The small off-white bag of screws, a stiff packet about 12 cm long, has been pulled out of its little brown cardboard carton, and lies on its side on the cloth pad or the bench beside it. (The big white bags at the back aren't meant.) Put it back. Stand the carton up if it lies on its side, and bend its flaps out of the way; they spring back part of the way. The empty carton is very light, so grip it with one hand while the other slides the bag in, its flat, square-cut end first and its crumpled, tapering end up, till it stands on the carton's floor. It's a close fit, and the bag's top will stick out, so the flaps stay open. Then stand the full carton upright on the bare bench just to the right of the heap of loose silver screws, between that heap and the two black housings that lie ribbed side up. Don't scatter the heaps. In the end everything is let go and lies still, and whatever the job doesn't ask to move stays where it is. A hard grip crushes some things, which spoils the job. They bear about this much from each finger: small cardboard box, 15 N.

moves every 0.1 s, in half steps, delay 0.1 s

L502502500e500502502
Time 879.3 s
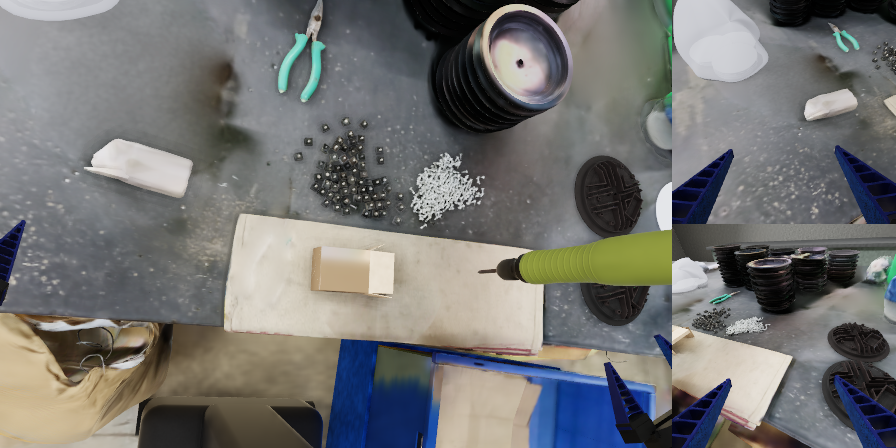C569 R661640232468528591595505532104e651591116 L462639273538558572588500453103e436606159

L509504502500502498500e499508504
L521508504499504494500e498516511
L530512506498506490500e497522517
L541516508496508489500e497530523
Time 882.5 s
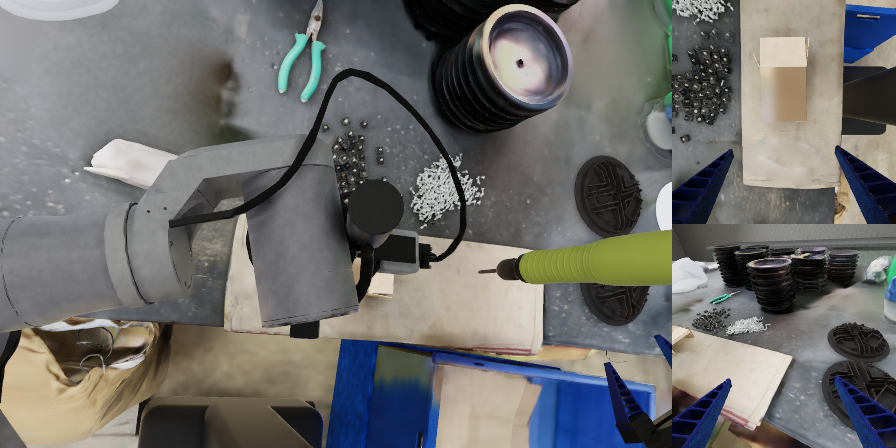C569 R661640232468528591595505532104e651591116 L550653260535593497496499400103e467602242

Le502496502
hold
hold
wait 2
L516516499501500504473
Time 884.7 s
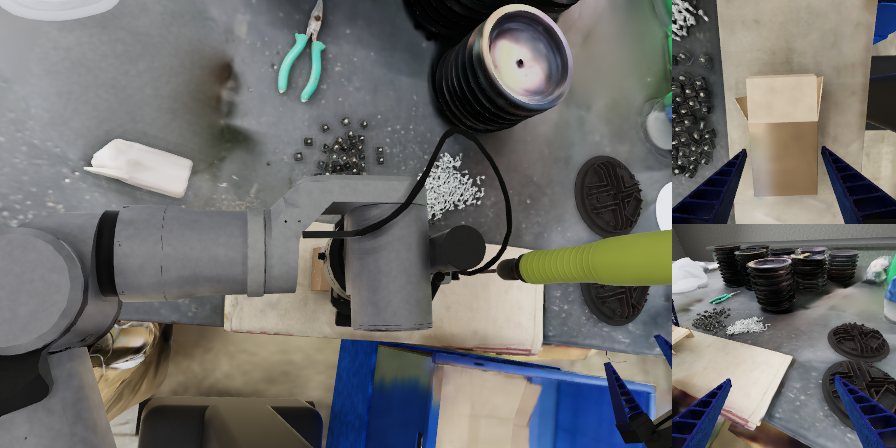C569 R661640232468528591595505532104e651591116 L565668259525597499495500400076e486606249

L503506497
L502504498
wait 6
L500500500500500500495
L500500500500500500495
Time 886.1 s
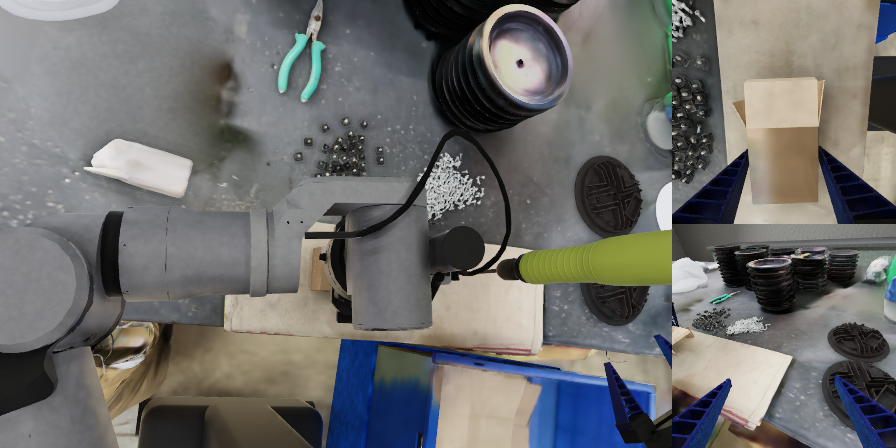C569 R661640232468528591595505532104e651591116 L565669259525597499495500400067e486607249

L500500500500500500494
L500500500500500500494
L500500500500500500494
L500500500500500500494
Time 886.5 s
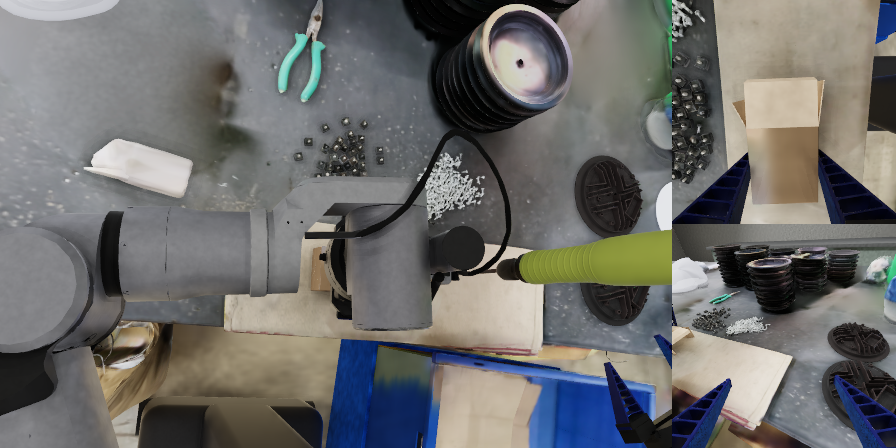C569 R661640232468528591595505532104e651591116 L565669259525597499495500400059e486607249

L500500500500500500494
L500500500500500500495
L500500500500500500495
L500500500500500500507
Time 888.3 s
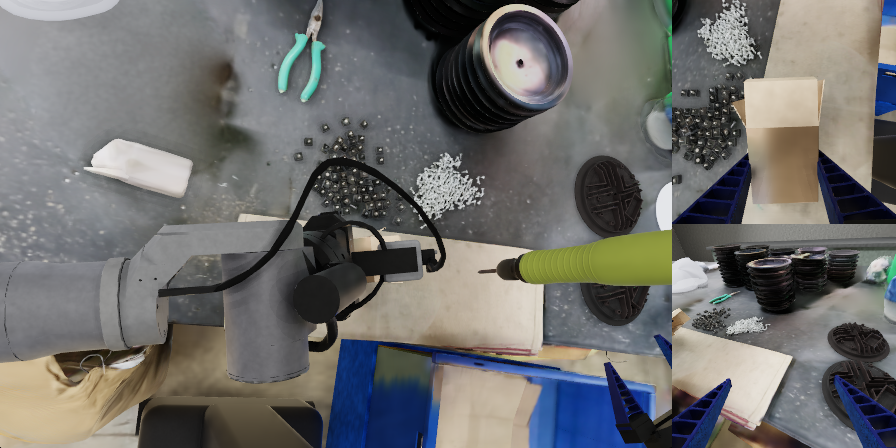C569 R661640232468528591595505532104e651591116 L565661262561577516515508402058e461613236

L508494510509484465500
L508498509509486465500
L508500507507486466500
L508500509507484466500
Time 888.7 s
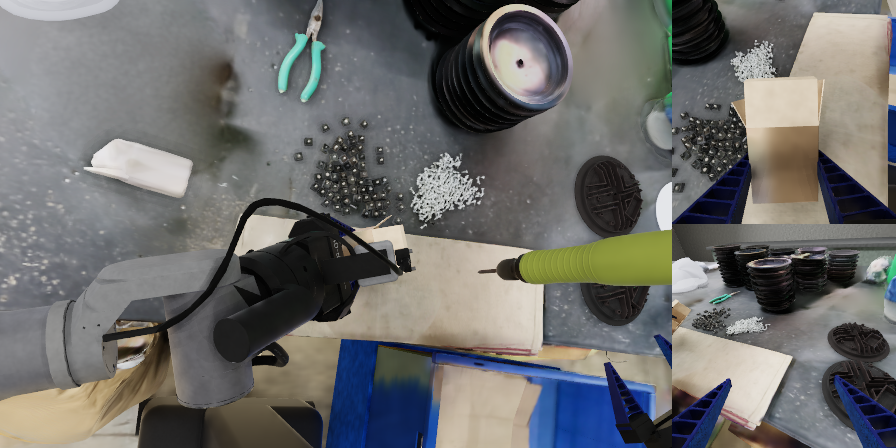C569 R661640232468528591595505532104e651591116 L567660265577558528528510405058e452621225

L510500506507486464500
L507502505505486466500
L504504507504486471500
L503504505504490479500
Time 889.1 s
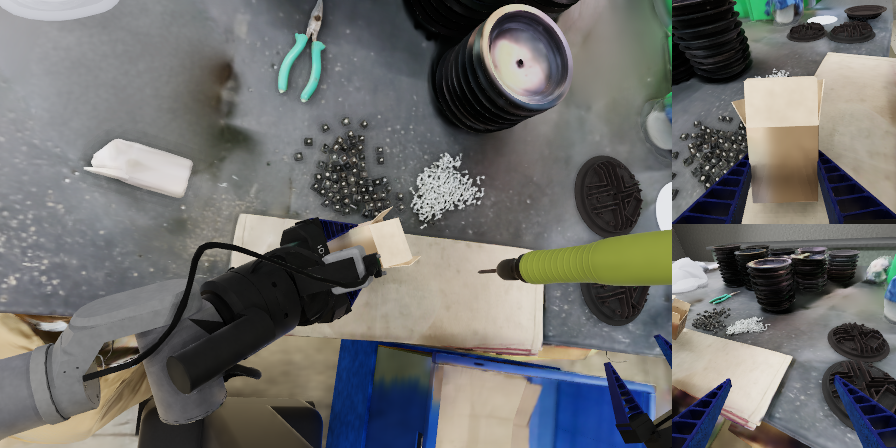C569 R661640232468528591595505532104e651591116 L569659266585535539540507408058e450634212

L504504507505488476500
L506502509507486468500
L501508504502490479500
L497510505501492487500
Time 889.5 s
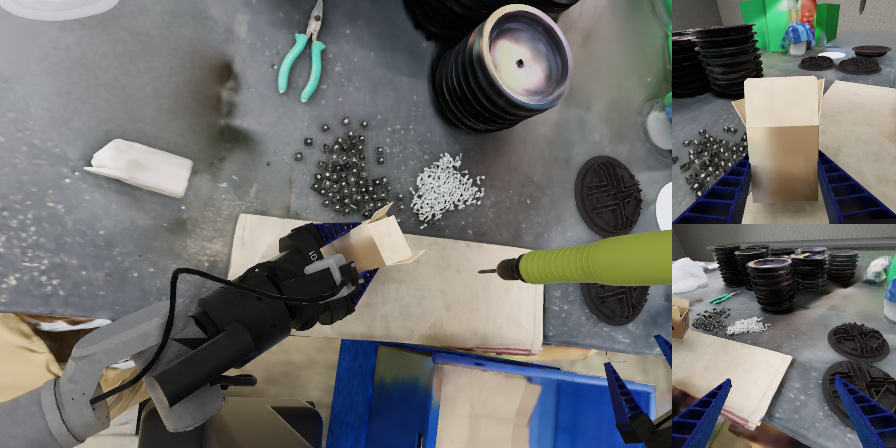C569 R661640232468528591595505532104e651591116 L571660267587517547548502412058e453645200

L501500506505492485500
L500506502502496489500
L498504502
hold
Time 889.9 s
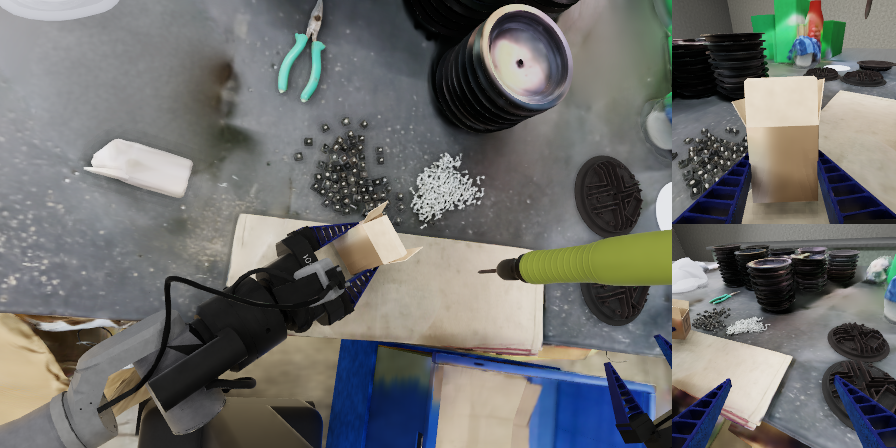C569 R661640232468528591595505532104e651591116 L571660268586509551551499414058e456649195

hold
hold
L507504496
L514508491
L510508492
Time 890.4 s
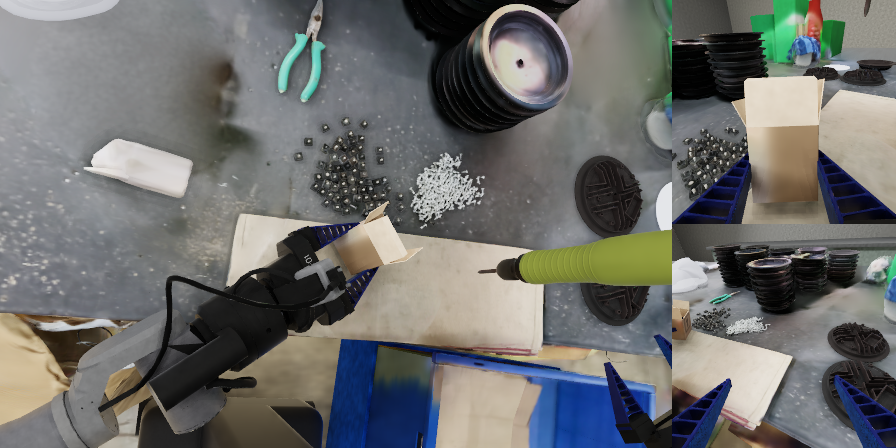C569 R661640232468528591595505532104e651591116 L572661267586509550551500414058e456650195

L501510496
L498510498
L493508495
L490506494
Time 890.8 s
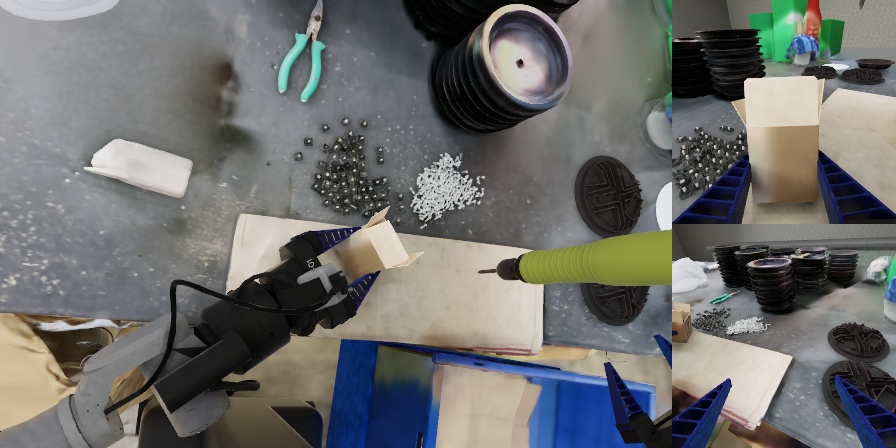C569 R661640232468528591595505532104e651591116 L572662266586509550551499414058e457651194

L491506496
L491508496
L491510496
L491512496
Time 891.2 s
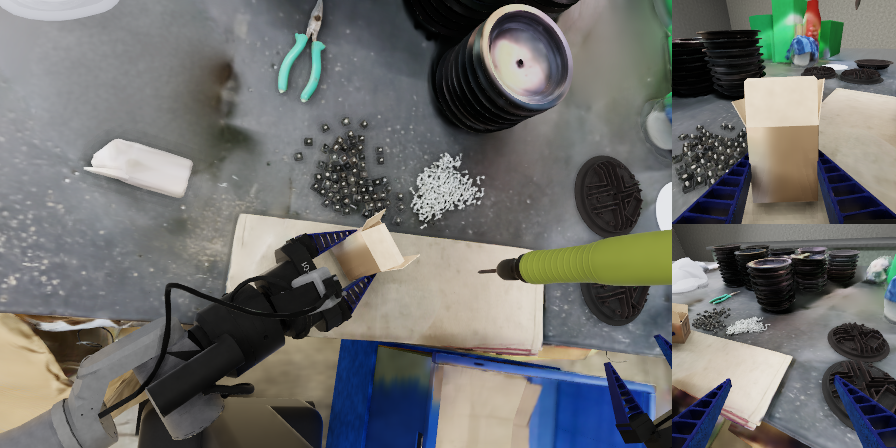C569 R661640232468528591595505532104e651591116 L571662265586508550550499414058e456650193

L491512496
L493512495
L495512497
L496510499
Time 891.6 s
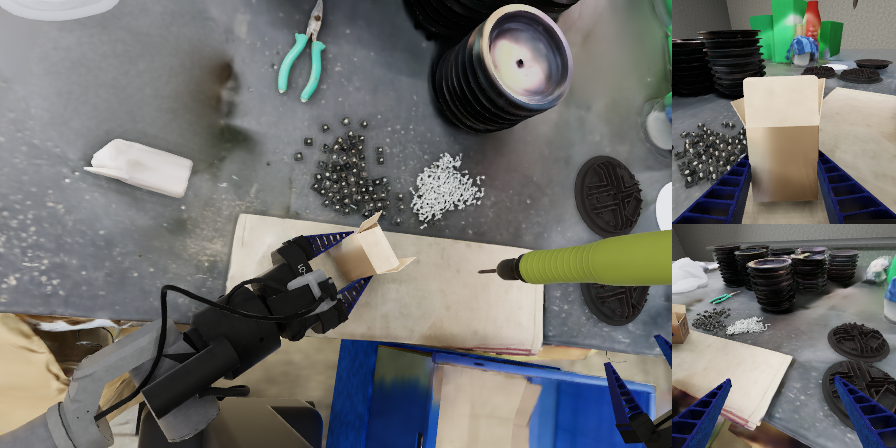C569 R661640232468528591595505532104e651591116 L570663265586508550550500414058e455649192

L498508498
L498508498
L498508498
L498508498
L498508498
L498506500
L500506500
L500506500
L500504500
L500504500
L500504500
L500504500
L500504500
L500504500
L500504500
L495506497498498502509
L493506495
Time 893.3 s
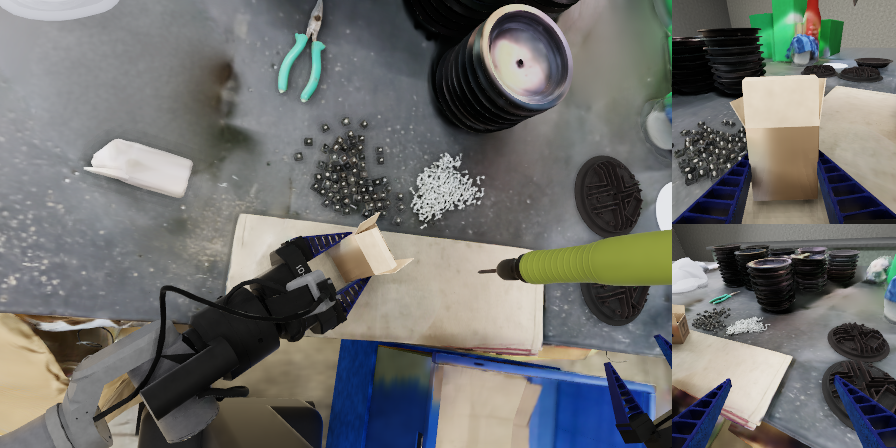C569 R661640232468528591595505532104e651591116 L570663264586509551551499414058e455649191

L491504496
L491496496
L500494500
L507492505
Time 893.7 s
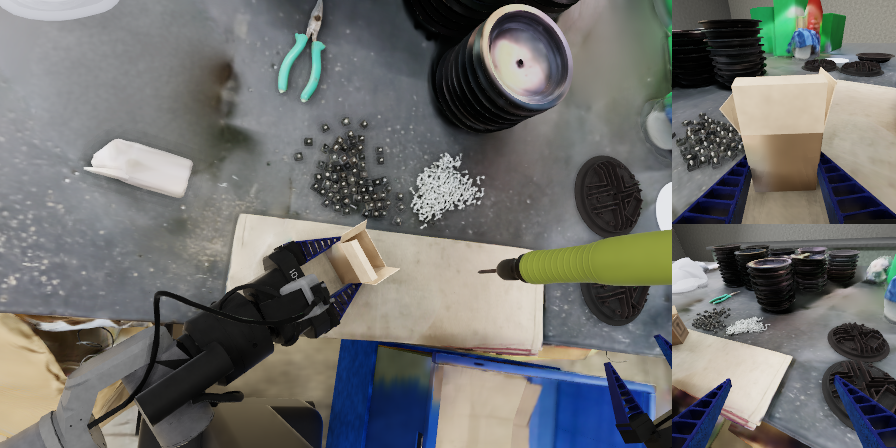C569 R661640232468528591595505532104e651591116 L568666263585511551551499414058e454649190

L510490508
L510490508
L512490508
L511490506
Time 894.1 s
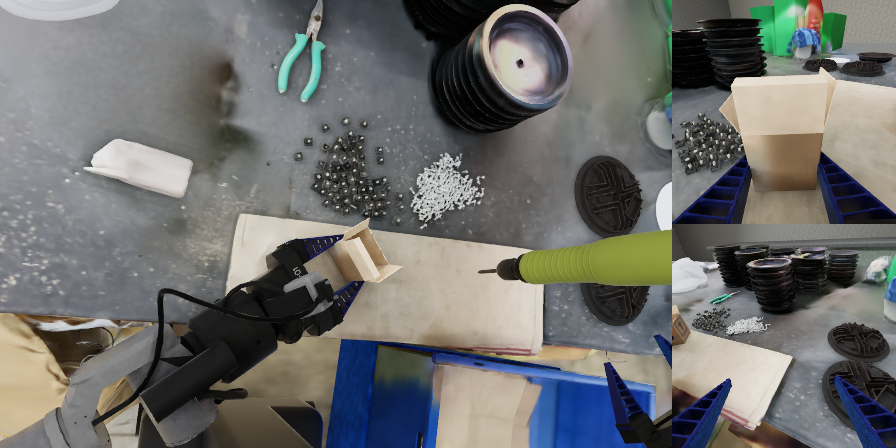C569 R661640232468528591595505532104e651591116 L569666264585511551551499414058e455650190

L507490505
L505490503
L505490503
L504490501
L502490502
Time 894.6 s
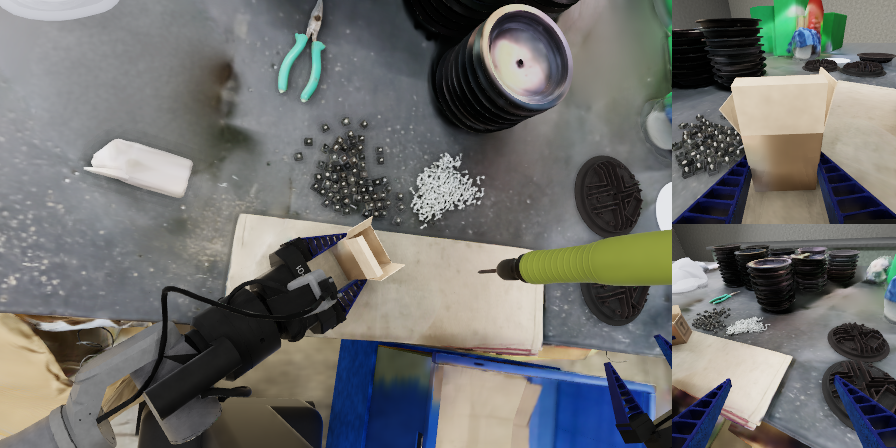C569 R661640232468528591595505532104e651591116 L570665265585511551551499414058e456650191

L502492502
L502494502
L500496502
hold
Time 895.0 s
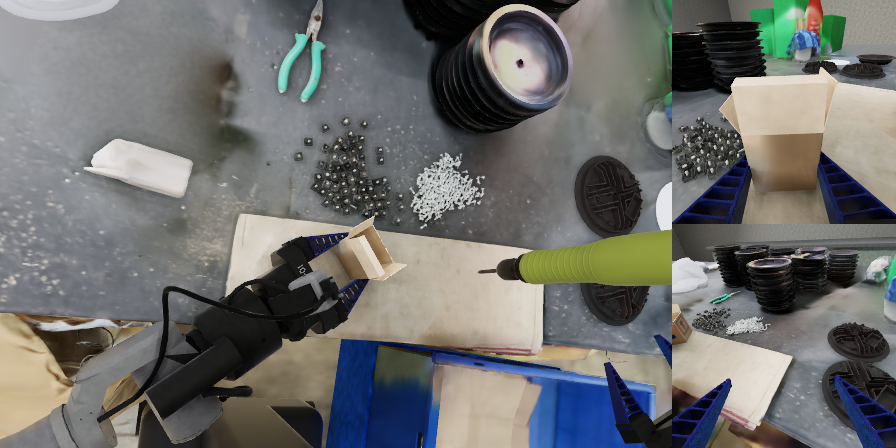C569 R661640232468528591595505532104e651591116 L570665265585510551551499414058e456650191

hold
hold
hold
L500500500500500500537
L500500500500500500537
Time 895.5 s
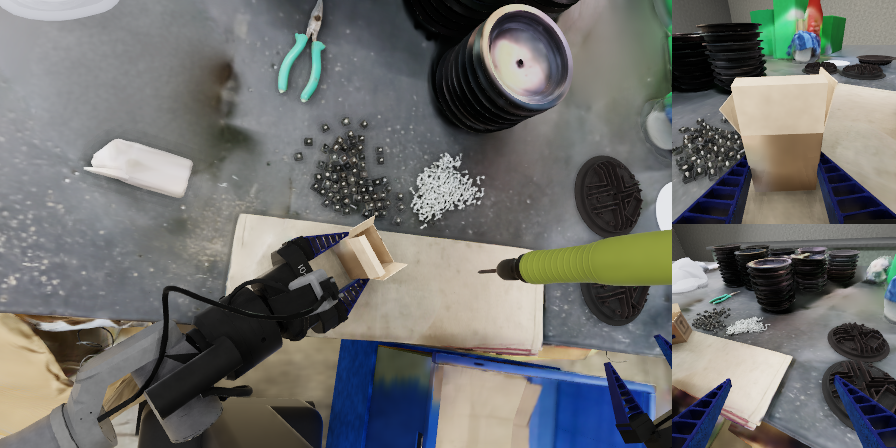C569 R661640232468528591595505532104e651591116 L570664265585510551551499414064e456650191

L500500500500500500524
L500500500500500500506
hold
hold
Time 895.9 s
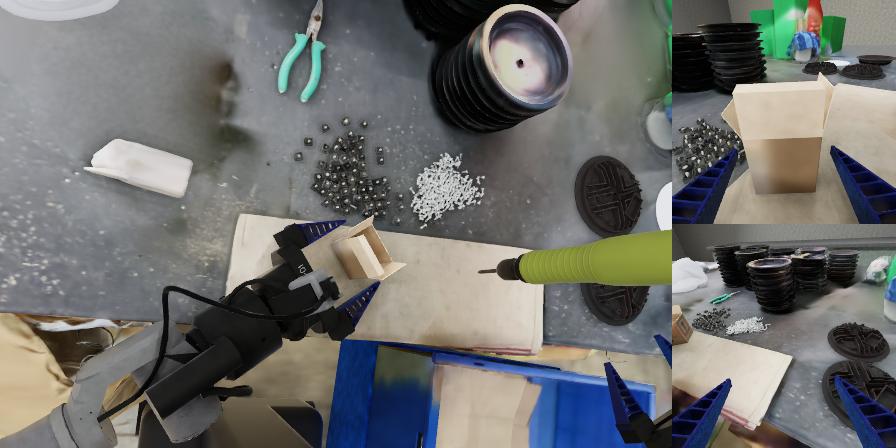C569 R661640232468528591595505532104e651591116 L570664265585510551551499414095e455650191

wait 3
L493488495497500505500
L488476492492500512500
L485460489488504519500
L483452487487506523500
L488448490489510525500
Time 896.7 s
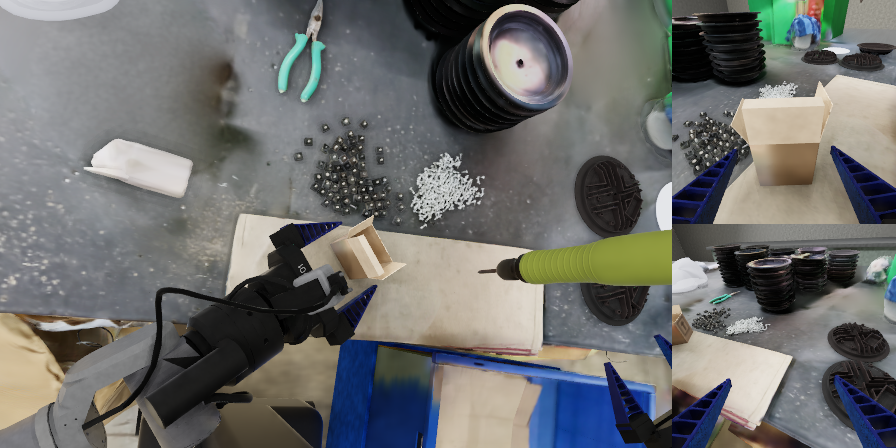C569 R661640232468528591595505532104e651591116 L567660264584523549551498414095e452645196

L494454493489514527500
L496458499491516526500
L496458499491516526500
L496464501491518526500
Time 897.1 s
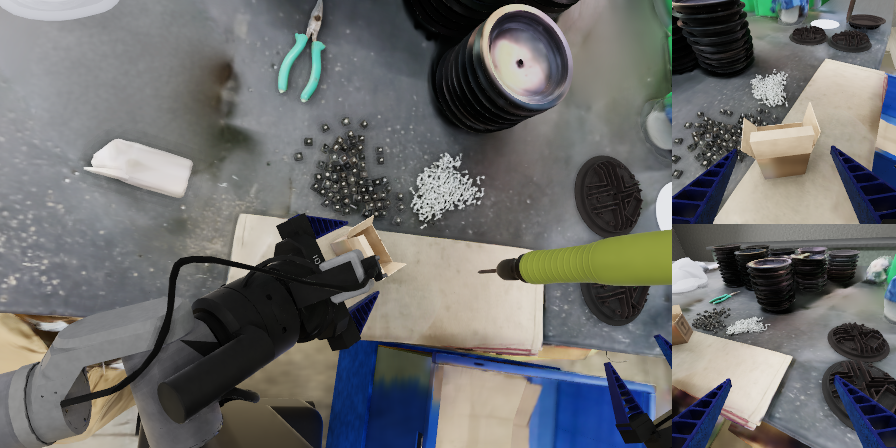C569 R661640232468528591595505532104e651591116 L566652262582544537542498409095e448631213

L497464505493518526500
L499472506495520526500
L502472508497524523500
L502476510494524522500
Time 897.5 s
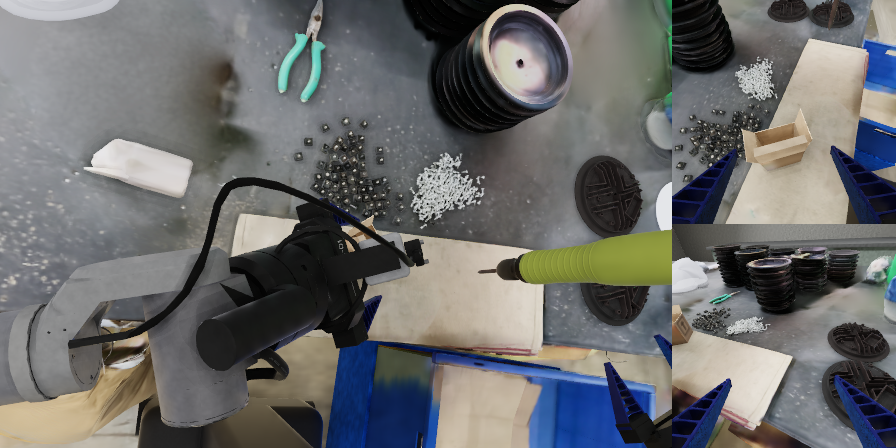C569 R661640232468528591595505532104e651591116 L565646261577560522528500404095e452616227

L504476509496522521500
L503482505497518517500
L503486503497516513500
L503494503497508507500
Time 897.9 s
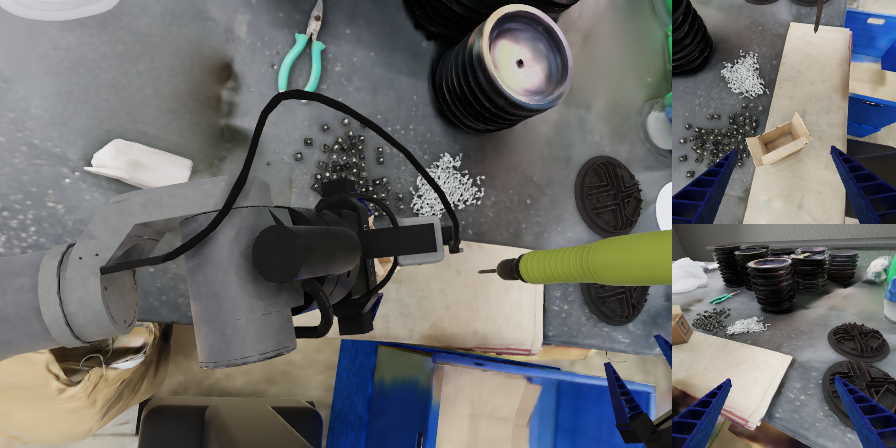C569 R661640232468528591595505532104e651591116 L566642262570571509512500401095e459609236

L503498503
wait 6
R498502502e500502500
R495510505502502500500e500510500
R488520513506502501500e502522500
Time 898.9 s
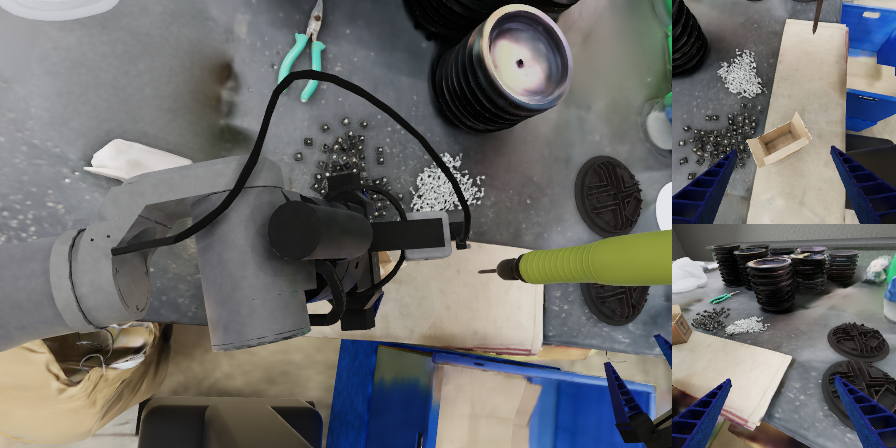C569 R661641233468527591595504532104e651592116 L566641263569572507510499401095e461608237

R479530519509504502500e502534500
R471536525509506504500e502544500
R460542531509506504500e502552502
R446548536509504504500e503560505
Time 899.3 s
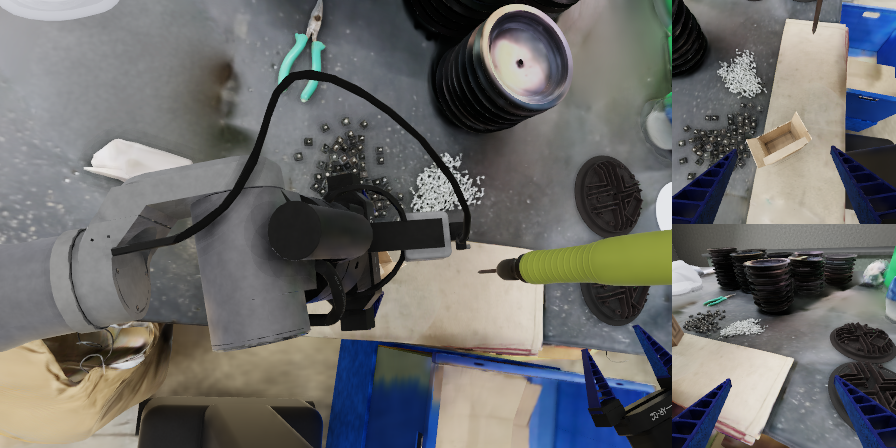C569 R657648237472522593596503528104e651599117 L566641263569572507510499401095e461608237

R433550539509502504500e502566510
R419548542509502504500e503568514
R405544543507500505500e502570518
R388540542506496507500e499572523
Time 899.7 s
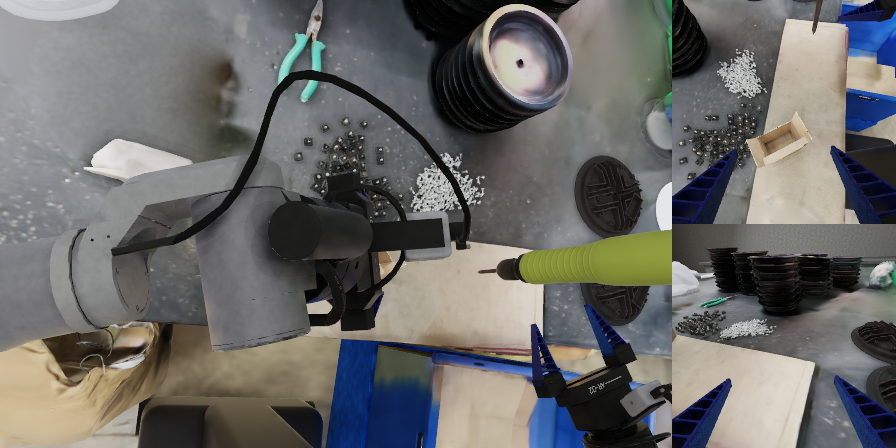C569 R643658245474516595596502526104e652612119 L566641263569572507510499401095e461608237

R378532541505494505500e500572527
R368524534503490503500e498570531
R361514528501486504500e497564533
R361504520501484504500e495560536
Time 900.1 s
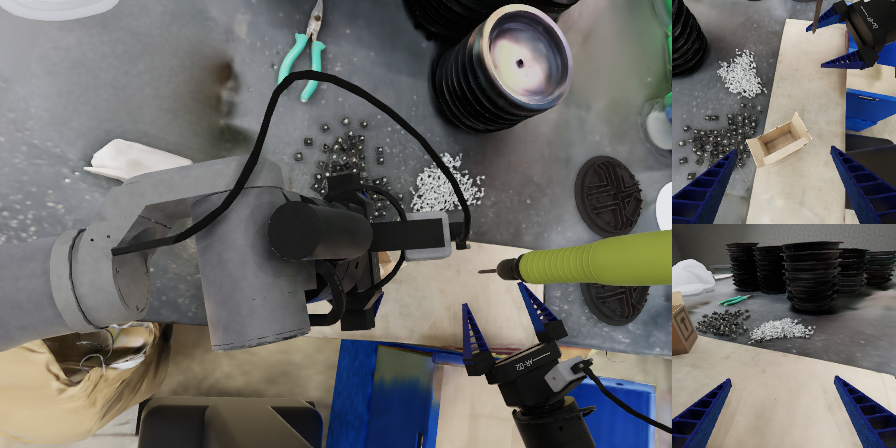C569 R619665252469514594595503531104e651626124 L566641263569572507510499401095e461608237

R363496511502484502500e495554536
R372492503502482500500e493550534
R383488497500482500500e493542532
R400486491500482500500e494534528
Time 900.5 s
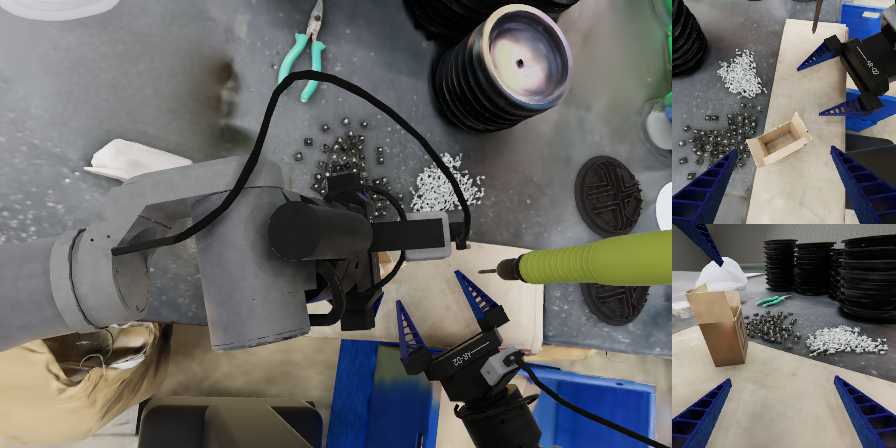C569 R592665254458514590591502542104e651636131 L566641263569572507510499401095e461608237

R418484489502484500500e495526524
R441488490502490500500e496518517
R464492493502494500500e498512511
R485496497e499504504
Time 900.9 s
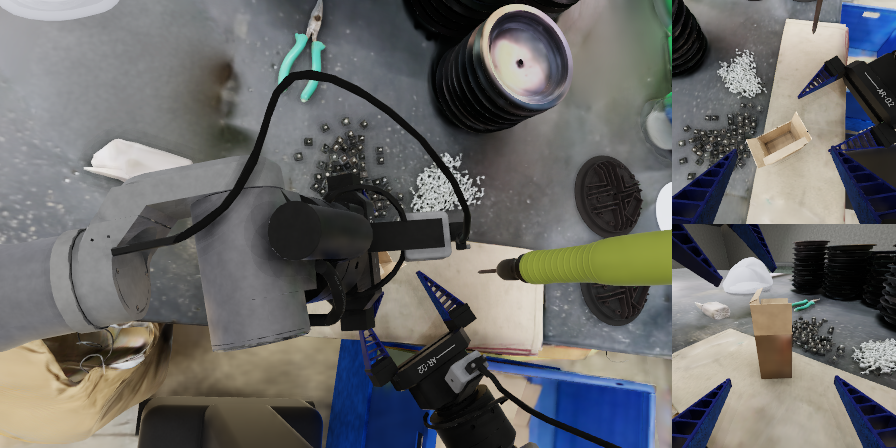C569 R578663252450514586587501550104e650641135 L566641263569572507510499401095e461608237

hold
hold
hold
hold
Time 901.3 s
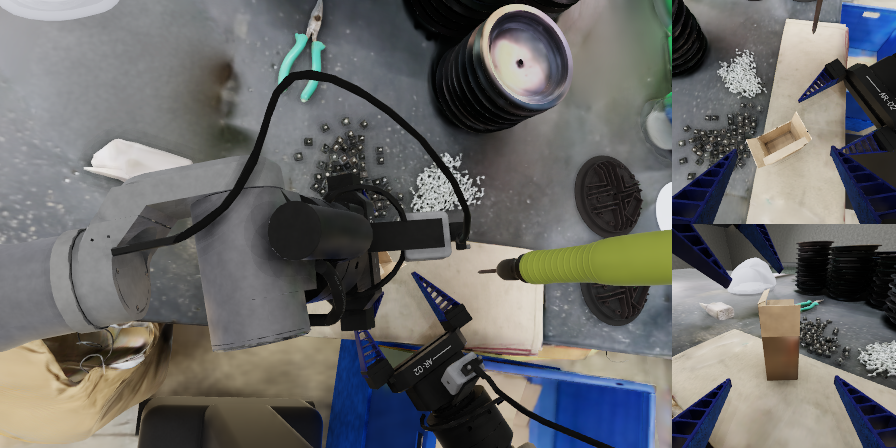C569 R576663252449514585586501551104e650642137 L566641263569572507510499401095e461608237

R496502509e501508512
R482510530498500500500e501530543
R467514554e500550578
R455508567e497556599
R457502565e494546597
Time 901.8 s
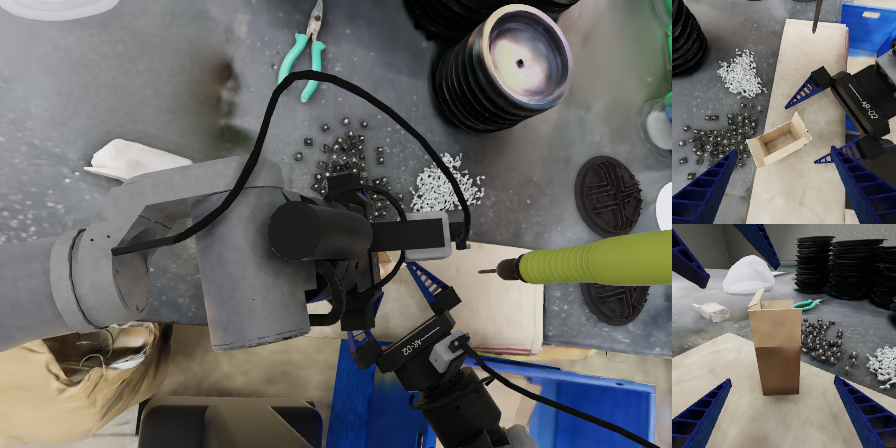C569 R572665260450514585586502550104e650648146 L566641263569572507510499401095e461608237

R468500544e496528568
R486500519e498510531
R495502503
hold
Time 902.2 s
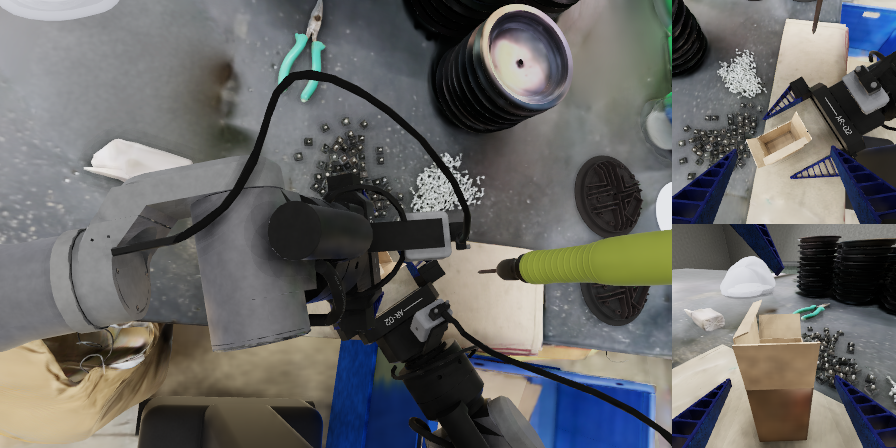C569 R567665267449514585586501551104e649654158 L566641263569572507510499401095e461608237

hold
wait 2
R500502500502500500460 L500500500500500500460
R500500500502500500460 L500500500500500500460
R502502500500500500462 L500500500500500500460
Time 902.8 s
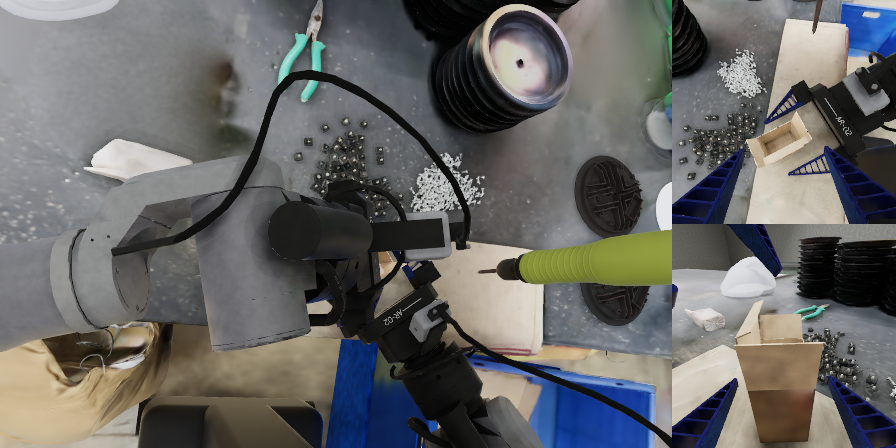C569 R567665267449513585586501551081e649654158 L566641263569572507510499401072e461608237

R502500500500500500481 L500500500500500500460
R500500500500500500492 L500500500500500500460
L500500500500500500472
L500500500500500500488
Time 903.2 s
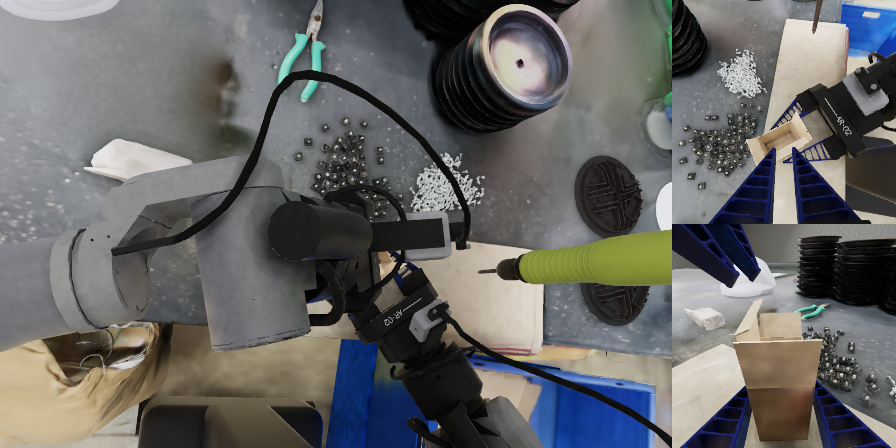C569 R567665267449514585586501551053e649654158 L566641263569572507510499401013e461608237

hold
hold
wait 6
R500500500500500500495
R500500500500500500495
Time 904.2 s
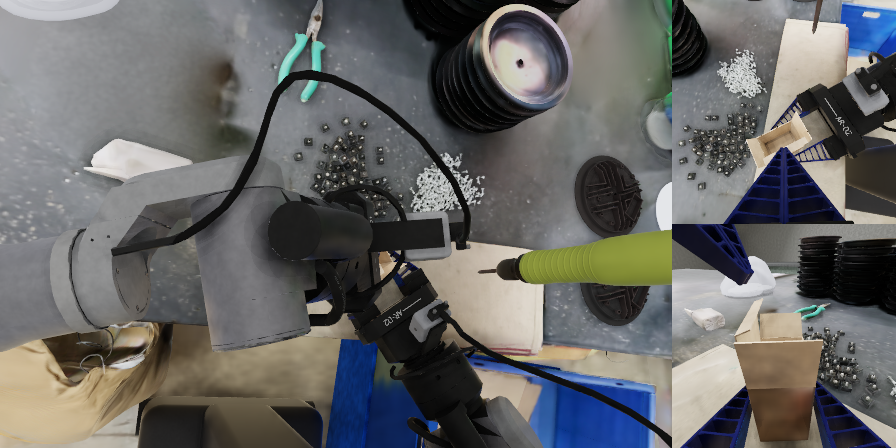C569 R567665267449514585586501551052e649654158 L566641263569572507510499401002e461608237

R500500500500500500492
R500500500500500500492
R500500500500500500492
R500500500500500500492
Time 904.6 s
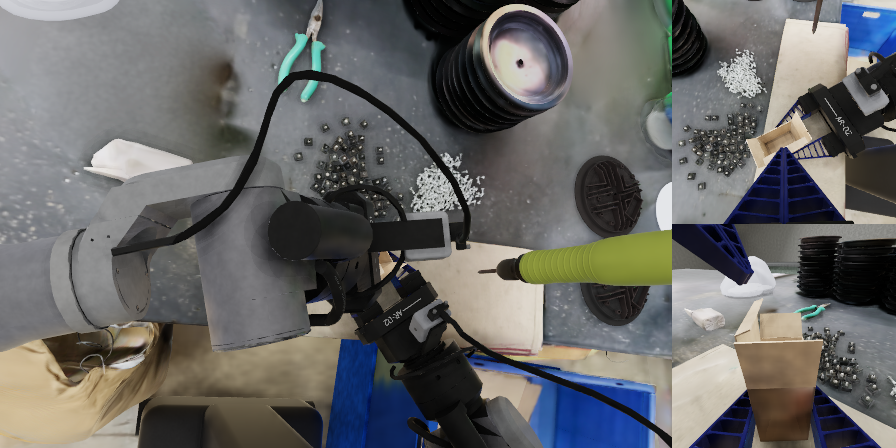C569 R567665267449514585586501551043e649654158 L566641263569572507510499401002e461608237

R500500500500500500492
R500500500500500500495
R500500500500500500495
R500500500500500500506
